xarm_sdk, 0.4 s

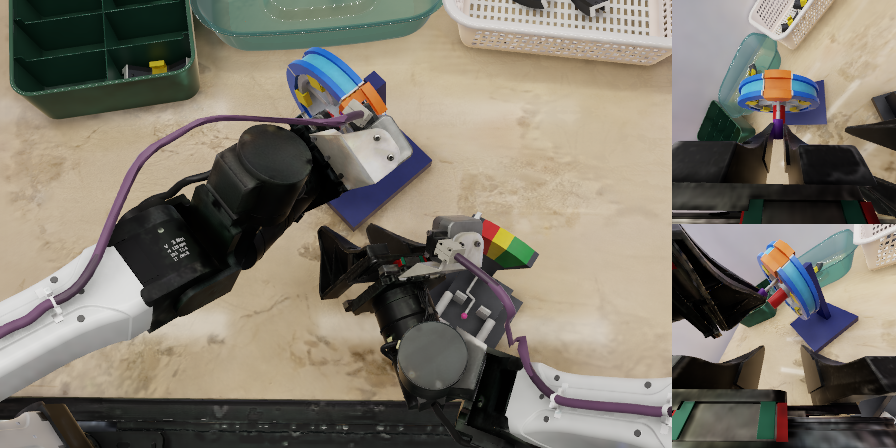R 234 -10 151, 95 31 -7, 23 -82 -52, 60. L 314 29 205, 76 -45 -46, -64 -59 -49, 14. Camera -2 -2 848, 33 1 -94, 1 -100 -1
right.set_servo_cartesian([234.2, -10.2, 150.9, -98.1, -58.3, -64.8])
right.set_gripper_position(595)
left.set_servo_cartesian([314.4, 29.2, 205.2, -133.1, -47.5, -85.9])
left.set_gripper_position(142)

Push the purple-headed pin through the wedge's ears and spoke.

right.set_servo_cartesian([234.2, -10.3, 150.8, -98.2, -58.4, -64.7])
right.set_gripper_position(599)
left.set_servo_cartesian([318.6, 24.9, 205.2, -132.9, -47.6, -86.1])
left.set_gripper_position(0)
